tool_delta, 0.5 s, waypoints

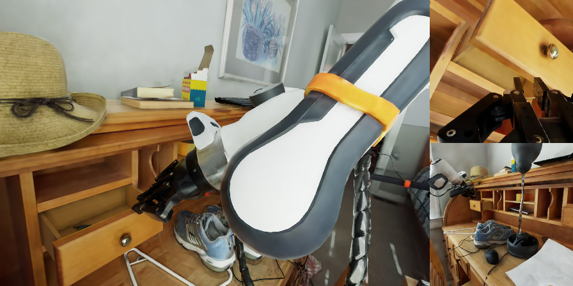R -115 232 354, -73 64 24, -4 31 -95, 21. Camera 669, 3 27 96, 99 -11 0

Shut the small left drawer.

R547502534504500500499
